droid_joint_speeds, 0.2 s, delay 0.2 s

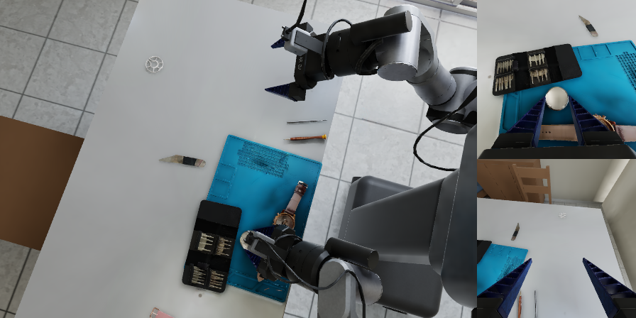R joints -10 -8 -6 -138 -14 86 -93, 435 -228 155, 80 10 -59, 14 -99 3, 103. L joints -35 57 -70 -128 -3 71 5, 368 150 16, 70 -10 -71, -14 -99 0, 49. Camera 395 175 972, 6 -21 -98, -96 -28 0

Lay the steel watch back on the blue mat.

[0.00, 0.00, 0.00, 0.00, 0.00, 0.00, 0.00, 0.00, 0.00, 0.00, 0.00, 0.00, -0.01, 0.00, 0.00, 0.39]
